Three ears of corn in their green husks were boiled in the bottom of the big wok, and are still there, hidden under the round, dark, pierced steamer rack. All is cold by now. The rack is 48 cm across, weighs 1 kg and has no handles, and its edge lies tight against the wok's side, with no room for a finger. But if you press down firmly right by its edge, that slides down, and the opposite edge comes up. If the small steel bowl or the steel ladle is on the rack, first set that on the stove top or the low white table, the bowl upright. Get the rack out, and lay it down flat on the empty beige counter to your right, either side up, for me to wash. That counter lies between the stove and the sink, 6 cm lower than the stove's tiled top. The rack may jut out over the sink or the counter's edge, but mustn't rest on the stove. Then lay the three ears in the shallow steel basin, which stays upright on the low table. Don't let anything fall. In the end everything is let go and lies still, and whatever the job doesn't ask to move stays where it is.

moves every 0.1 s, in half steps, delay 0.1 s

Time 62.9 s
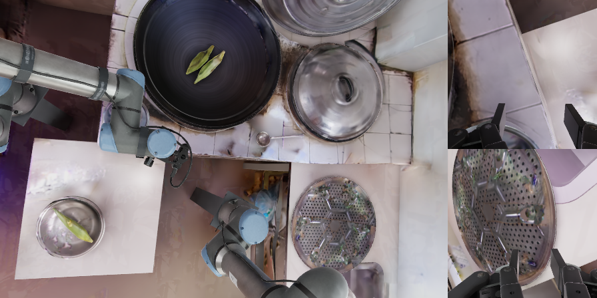C574 R684784120546574549449567446034 L517779266500600500461500408060

L581496634500470500500
L579496636500468500500
L578498634500470500500
L578498634500470500500
L576502636500474500500
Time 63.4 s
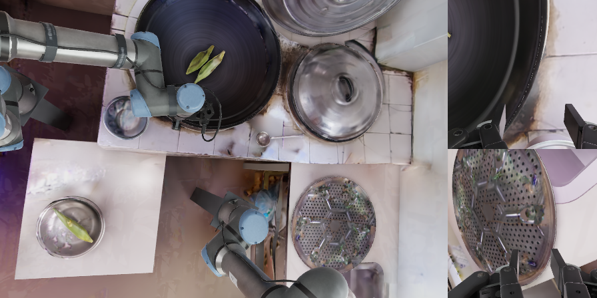C574 R684784120546574549449567446034 L536777297500600500484500401060

L574502639500476500500
L571506639500482500505
L569506640500486500505
L567512640500492500509
L564514643
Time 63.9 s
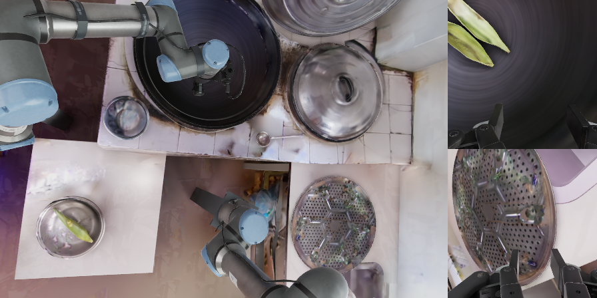C574 R684784120546574549449567446034 L553778329501600500500500400065

L560516639499498501508
L557516636
L544514600500500500505
L531510571
L513504530
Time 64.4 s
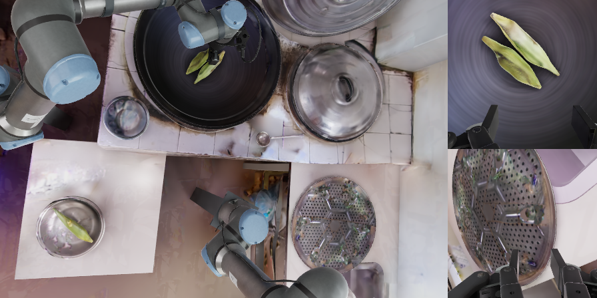C574 R684784120546574549449567446034 L566781357501600500501500400074

L504502516
hold
hold
L504508501500492500500
L510518504499486499500
L523536511497470494494
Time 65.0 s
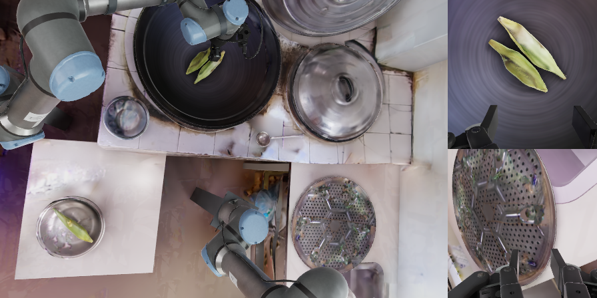C574 R684784120546574549449567446034 L567783360501600500503500400075

L531548514494460492494
L537560517494450489489
L540564517493450490494
L541566518494450489490
L541564518493450490495
